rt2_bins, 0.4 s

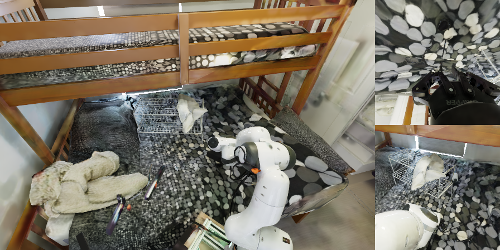R 392 -538 153, 2 -64 -77, 100 3 0, 35. Camera 73 351 1192, 45 -60 -66, -81 -59 -2

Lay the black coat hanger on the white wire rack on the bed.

0 132 129 125 127 127 128 153
